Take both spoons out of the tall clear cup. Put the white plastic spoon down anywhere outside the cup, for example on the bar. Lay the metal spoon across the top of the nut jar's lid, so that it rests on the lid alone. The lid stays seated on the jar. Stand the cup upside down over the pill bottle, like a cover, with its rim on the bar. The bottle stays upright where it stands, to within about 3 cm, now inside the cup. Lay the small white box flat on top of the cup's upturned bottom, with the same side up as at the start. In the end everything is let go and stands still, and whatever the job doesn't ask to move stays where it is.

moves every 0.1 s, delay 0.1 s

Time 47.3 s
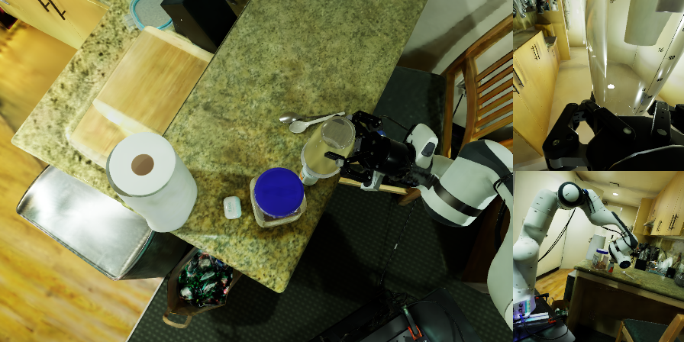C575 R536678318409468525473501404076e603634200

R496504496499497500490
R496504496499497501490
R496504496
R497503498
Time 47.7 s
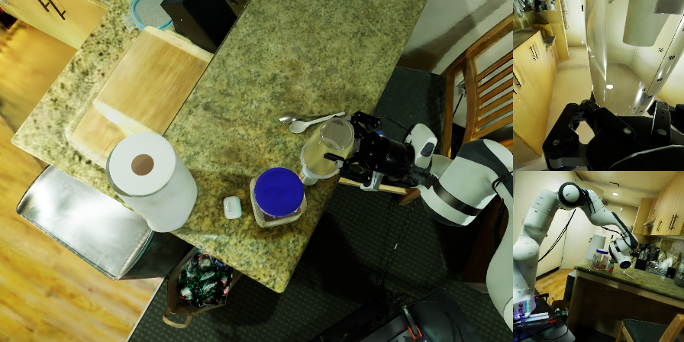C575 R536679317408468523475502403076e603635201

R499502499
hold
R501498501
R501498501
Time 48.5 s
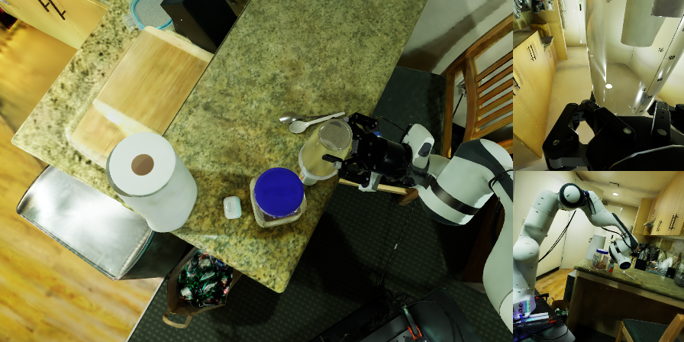C575 R535679317408468522476501403076e602635202

R500502499
R499506499499501499490
R498509498
R498511498
R497514497
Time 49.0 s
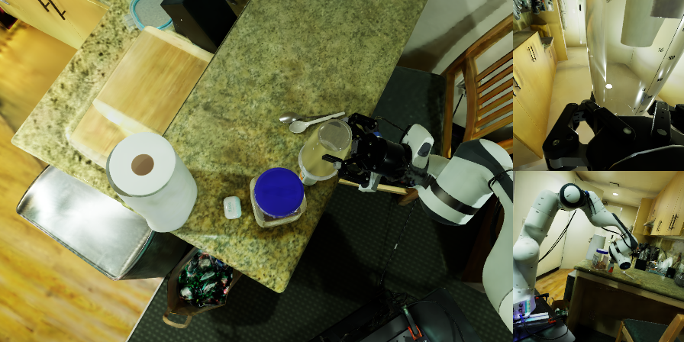C575 R535680317408468522476500403076e602635202

R497515497500501498490
R497516496
R498517496
R498521496
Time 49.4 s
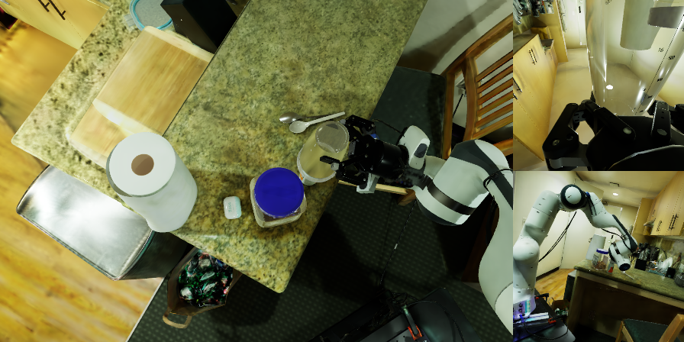C575 R534683317408468523477499403076e602636203

R499525495502501498490
R499528495502501498490
R500530495503501499490
R500531495503501499490
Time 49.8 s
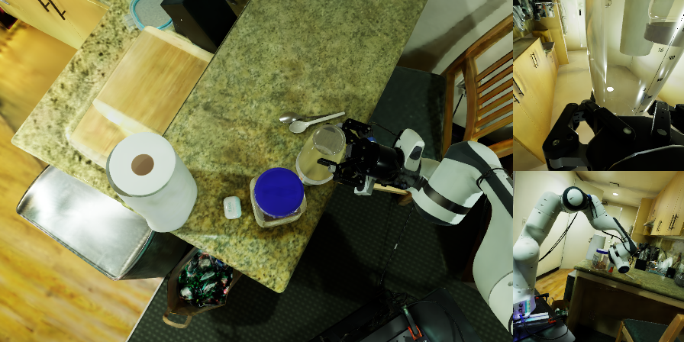C575 R534689318408470523477498403076e601638206

R501531494503501499490
R501530495503501499490
R501529495503501499490
R500527495503501499490
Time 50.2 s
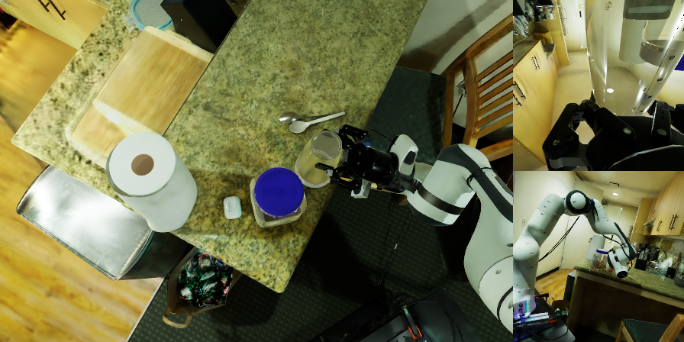C575 R534697317407470523476498403076e601640210

R500526495503501500490
R500518495503501500490
R500516496503501500490
R500514497503501499490
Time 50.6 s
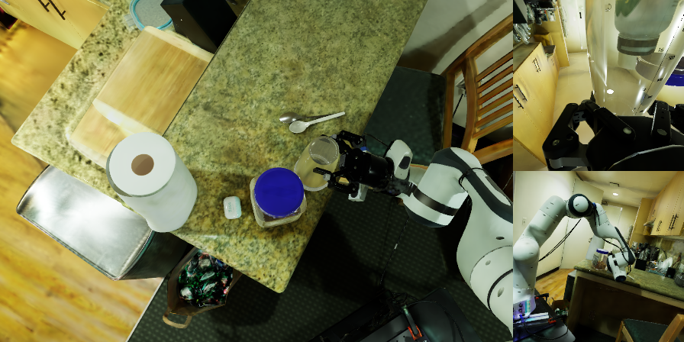C575 R534704317407470523476498403076e600643213

R500512498504501499490
R500510498504501499490
R500509498504501500490
R500510498503501500490
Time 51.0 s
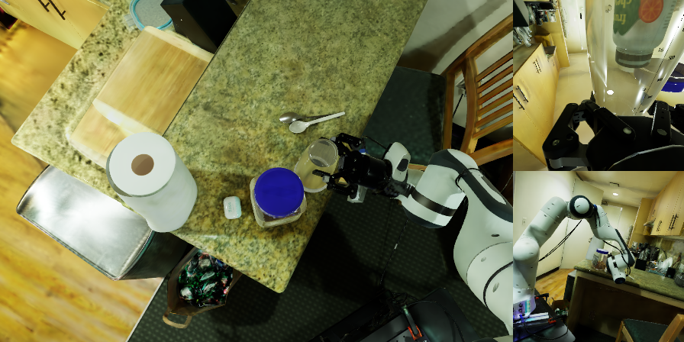C575 R534708317407470523476498403076e600644214

R500511498503501500490
R500509499503501500490
R500507499503501500490
R500508500503501499490
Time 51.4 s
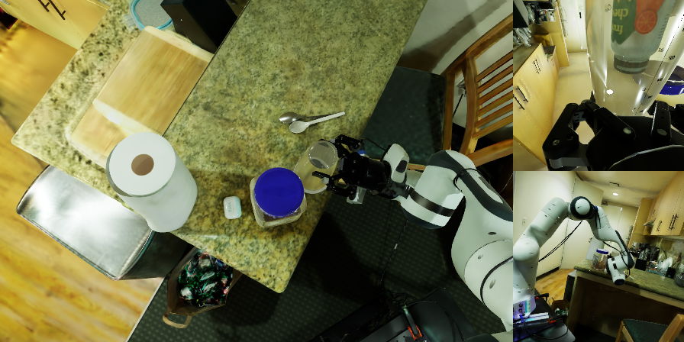C575 R534709316408470523476498403076e600645215

R499508500503501499490
R499508500503501499490
R500508500503501499490
R500508499503501499490
R500508499503501499490
R500507499
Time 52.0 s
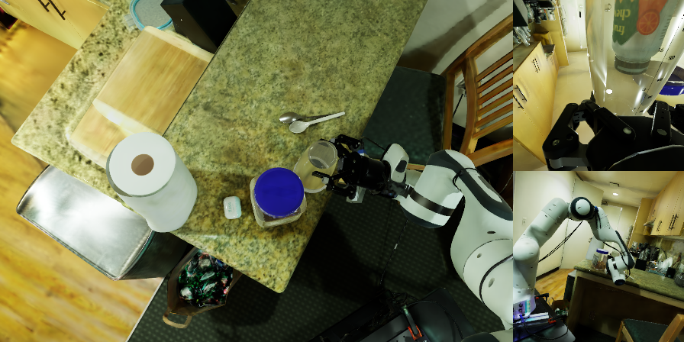C575 R534709316408469523477499403076e600645216

R500507500
R500507500
R500504500500501499514
R500501499500501499511
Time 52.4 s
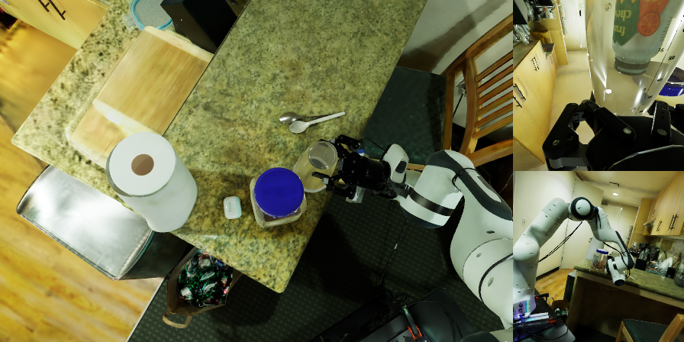C575 R534709316408469522476500403076e600646216

R500501499500501499511
R500500499500501499506
R500497499
R499495499
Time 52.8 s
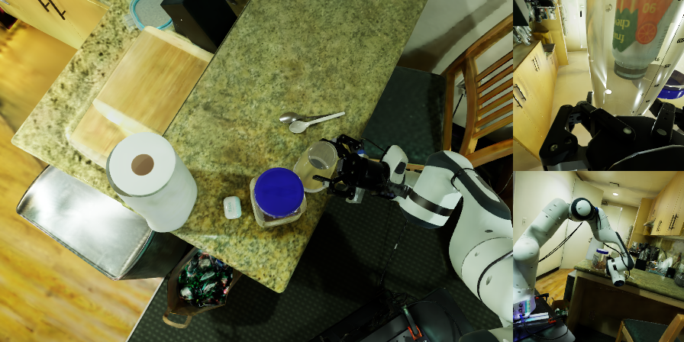C575 R534711316408469523476501403087e600646217

R499494499
R499494499
R499494499
R499494499
R499494499
R500496499
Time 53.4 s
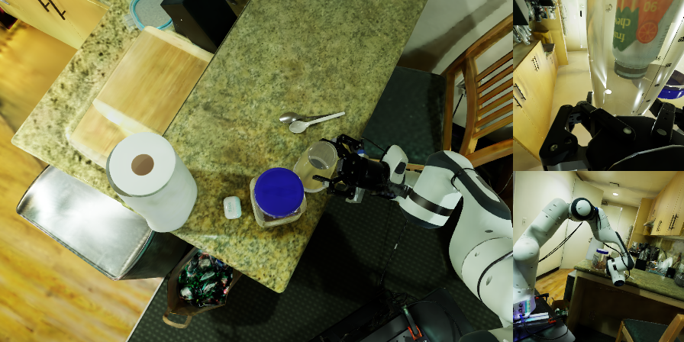C575 R534710316408469522476501403087e600646216

hold
hold
hold
hold
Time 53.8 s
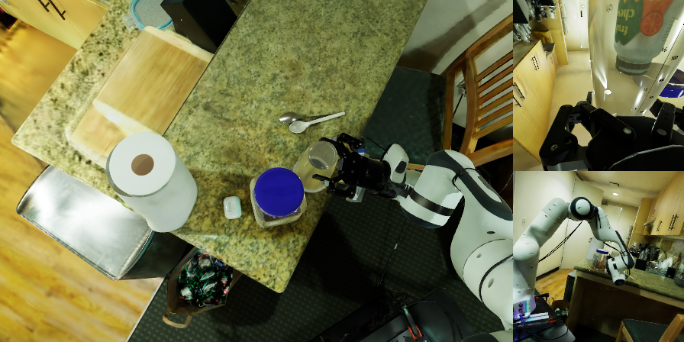C575 R534709316408469523476502403087e600645216

hold
hold
hold
hold
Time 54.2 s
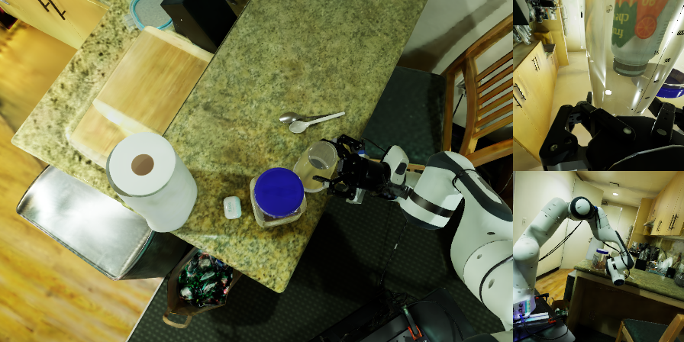C575 R534710316408470523475501403087e600645215

hold
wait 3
R507492500
R513485498
R522472496
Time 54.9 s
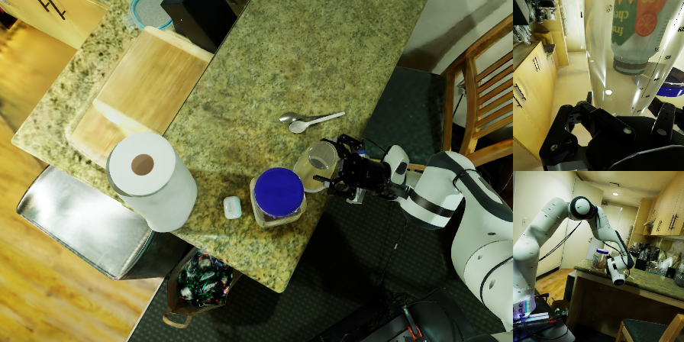C575 R534709316408470523475501403087e600644215

R528463493
R532457490
R533455487
R525467503499497494460
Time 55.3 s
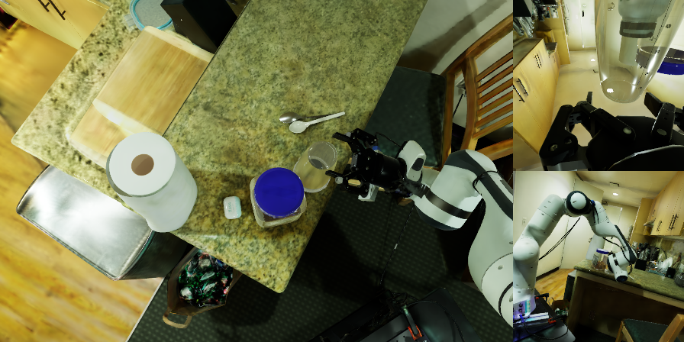C575 R541699316408470524474501403087e602640210

R515479519499496489460
R507491532499495485460
R501497543499494483460
R499502550499493481460
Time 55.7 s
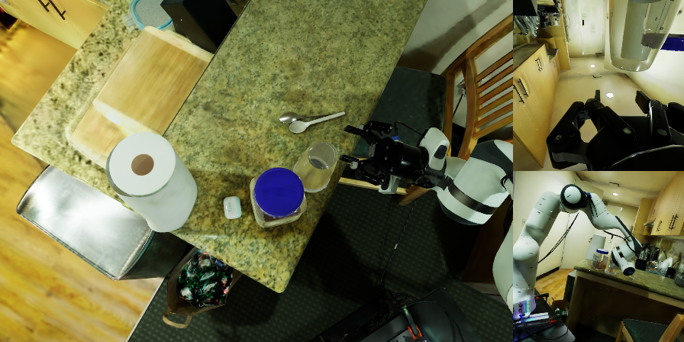C575 R547691320405479524476501403058e604637205

R498507549499493482460
R496516552499492480470
R494524553498492478481
R493525544499492481490
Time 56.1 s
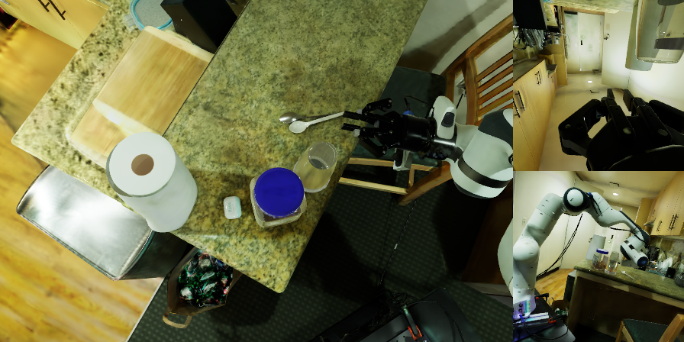C575 R548689331402496520480503402019e604640209

R491532543499492480500
R491539543498492478500
R492536535498493482500
R491541532498493481500
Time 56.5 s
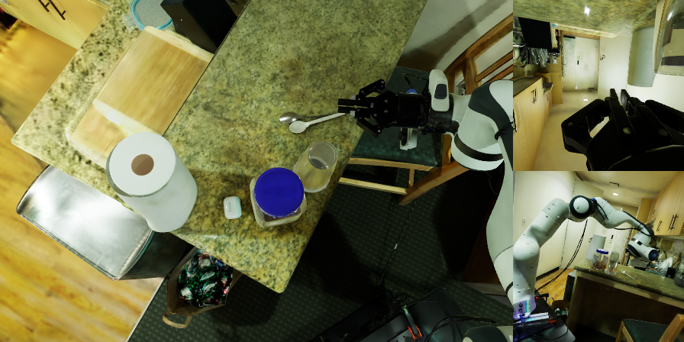C575 R547694341402515516485504401014e601647217

R490548529498492480500
R492546525499493481500
R490551523499493481500
R490556520498493480500
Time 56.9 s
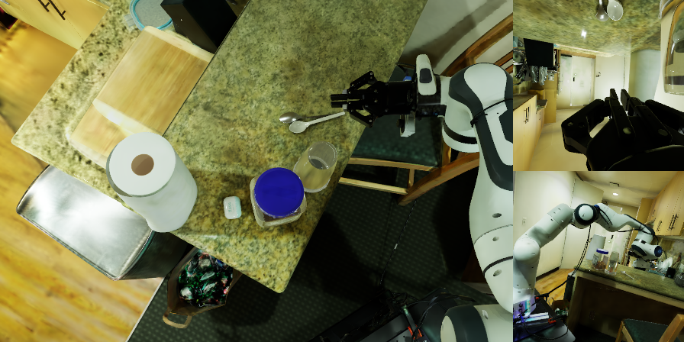C575 R545703348406531511490504401014e599654224

R490557518498493481500
R489560517498493480500
R489561517498493480500
R491559516498494481500
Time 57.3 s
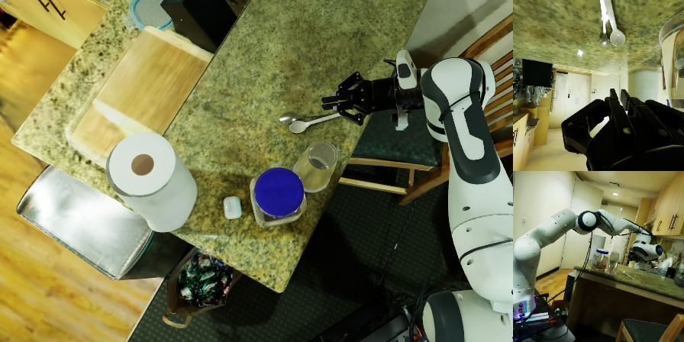C575 R543716351412547506495503400014e596662229

R493547513499495485500
R495543511499495487500
R497539510499495488500
R498537509499496489500
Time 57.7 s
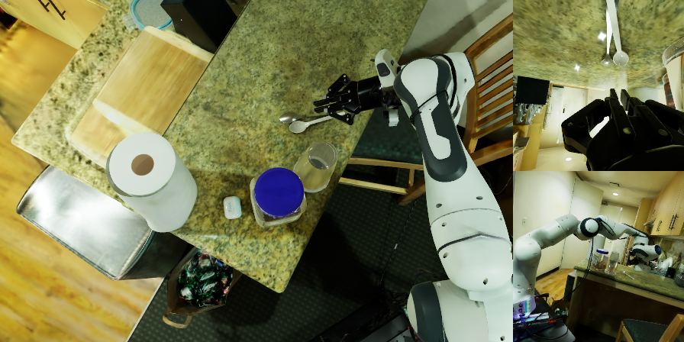C575 R540726354419558502498502400014e593670233

R498535508498496490500
R498532506498496491500
R498530505499496492500
R499528503499496492500
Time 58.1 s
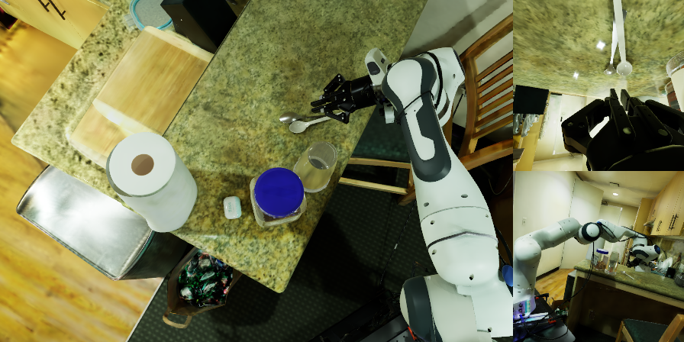C575 R539731356423564501500502400014e592675236

R500527502498496493500
R500527501498497493500
R500526500498497493500
R501524499498497495500
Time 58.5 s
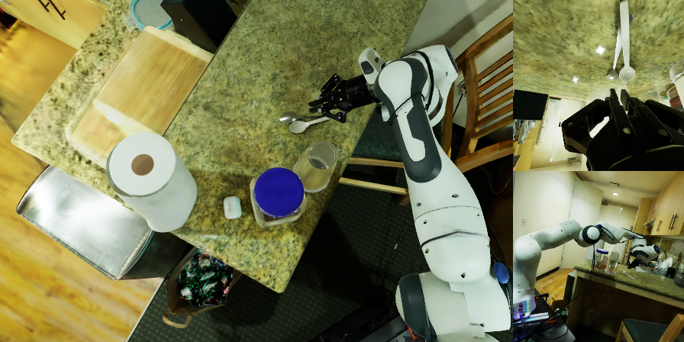C575 R539734357426567501501502400014e592679237

R501521499498497496500
R502519499498497496500
R503518498498497497500
R503517497498497497500
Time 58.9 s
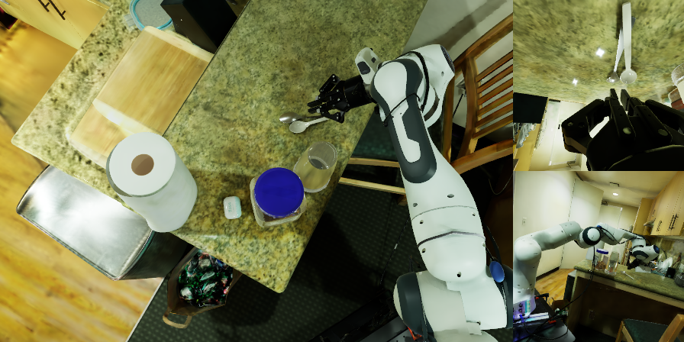C575 R538736358427568500501501400014e592681238

R503517497498497497500
R503514497498497498500
R501507498499497499500
hold
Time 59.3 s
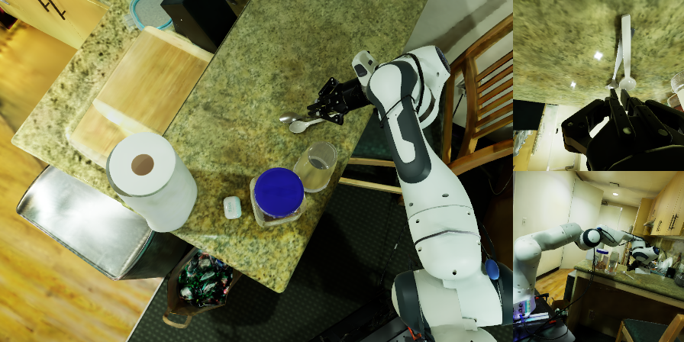C575 R539740357429570498502500400014e592683238

R501496500
R500494500
R500496500
R499498499
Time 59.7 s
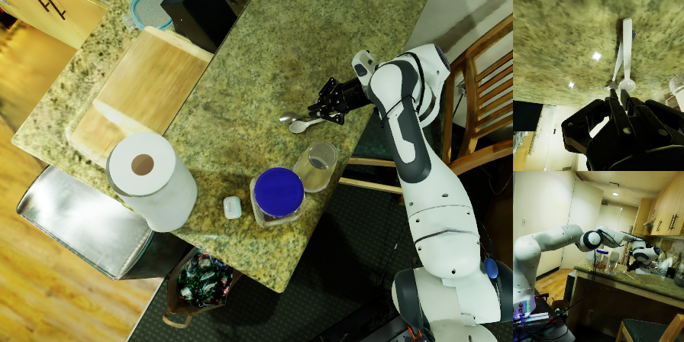C575 R539740357429570497504500400014e593686239

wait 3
R499503499
R498506500
R497507500
R497509500500501501500
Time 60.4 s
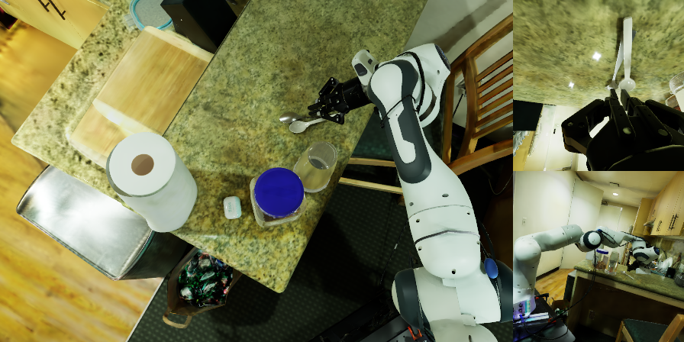C575 R539740357429570497504500400014e593686239

R496509501
R495508502
R494508503
R493509503501502501500
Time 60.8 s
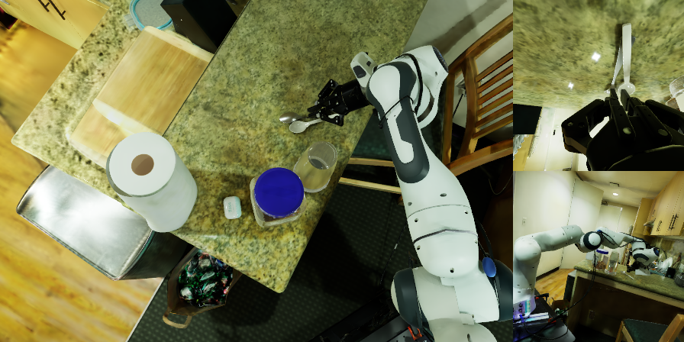C575 R539743357429570496504499400014e593687240

R494507504
R493507505502502501500
R493507505502502501500
R493507505502502501500
